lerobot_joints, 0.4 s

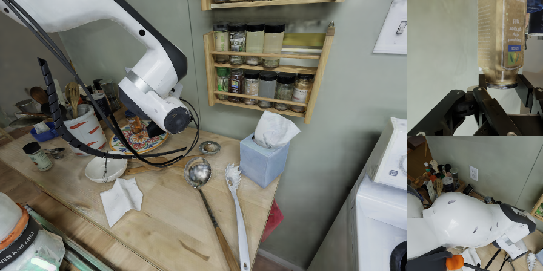R joints -27 6 1 -142 92 102 -149, 529 11 226, 55 82 -17, -83 56 0, 41. Camera 32 -528 525, 68 43 -59, 48 -87 -8
{"j1.pos": -27.1, "j2.pos": 5.8, "j3.pos": 0.7, "j4.pos": -141.9, "j5.pos": 91.7, "j6.pos": 101.6, "j7.pos": -148.7, "grip.pos": 47}

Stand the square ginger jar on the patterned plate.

{"j1.pos": -22.4, "j2.pos": 11.7, "j3.pos": 4.8, "j4.pos": -140.4, "j5.pos": 99.4, "j6.pos": 106.4, "j7.pos": -154.0, "grip.pos": 2}
